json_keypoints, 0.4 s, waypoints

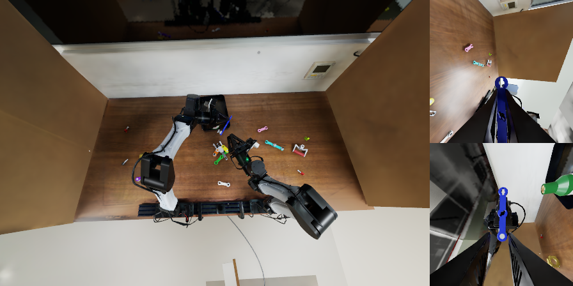R 309 -53 259, 86 47 18, 5 26 -96, 29. L 402 -38 263, 2 -97 -25, -5 -25 97, 13. Camera 28 26 910, 37 0 -93, -4 -100 -1
{"right": {"points": [204.9, -109.4, 237.9, 307.2, -59.0, 282.8, 309.9, -46.2, 235.2]}, "left": {"points": [399.4, 77.8, 293.9, 401.1, -42.5, 279.3, 402.6, -34.1, 247.5]}}

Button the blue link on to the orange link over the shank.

{"right": {"points": [219.1, -97.8, 239.7, 320.9, -46.2, 284.3, 323.5, -33.7, 236.3]}, "left": {"points": [400.4, 77.5, 294.4, 402.5, -41.1, 273.5, 403.5, -36.0, 254.2]}}
